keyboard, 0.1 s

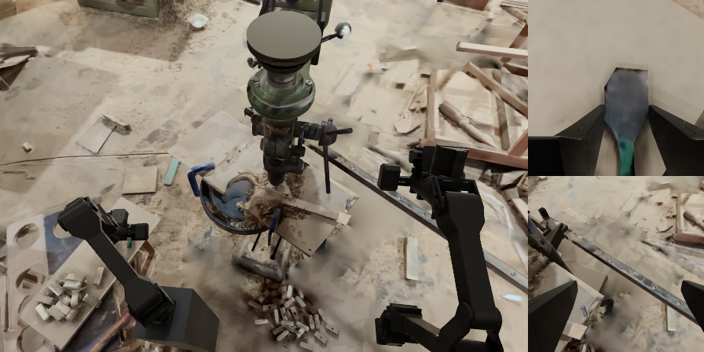R 376 704 430, 6 67 74, 100 0 -8, 86. L -508 1194 445, -2 94 35, 100 0 6, 33. Camera 979, 1 86 51, 100 -1 0

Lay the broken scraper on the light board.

L> d1 f2 x33
